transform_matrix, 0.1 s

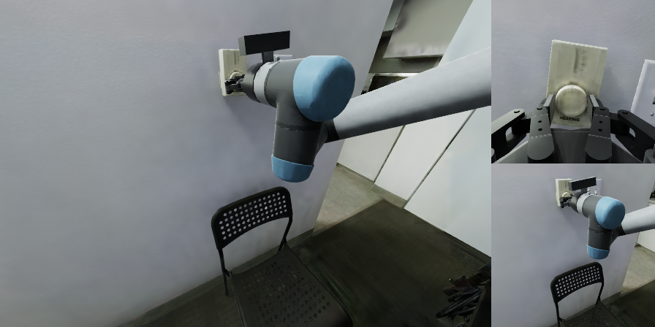R 661 390 472, 100 0 0, 0 -99 14, 39. Camera 220 574 493, 78 -36 -51, -42 -91 -1
matrix: 0.002 0.003 1.000 0.661 0.139 -0.990 0.003 0.390 0.990 0.139 -0.002 0.472; gripper: 0.039

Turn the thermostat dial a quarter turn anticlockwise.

matrix: 0.001 0.001 1.000 0.661 0.545 -0.838 0.000 0.389 0.838 0.545 -0.001 0.473; gripper: 0.029
